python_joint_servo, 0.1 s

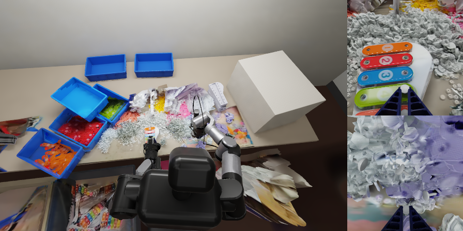R joints -70 -26 60 -46 -65 79 -73, 445 -167 21, 0 -6 -100, 30 -95 6, 10. L joints 5 21 -31 -103 -50 39 18, 415 189 43, 91 5 -41, 6 -100 -1, 10. Camera -49 38 1284, 48 0 -88, 4 -100 2
right.servo_j([-1.216, -0.448, 1.056, -0.805, -1.133, 1.385, -1.268])
right.gripper.move(0.010)
left.servo_j([0.088, 0.364, -0.548, -1.806, -0.873, 0.679, 0.319])
left.gripper.move(0.010)

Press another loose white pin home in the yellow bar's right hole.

right.servo_j([-1.218, -0.444, 1.056, -0.797, -1.134, 1.386, -1.270])
right.gripper.move(0.000)
left.gripper.move(0.000)
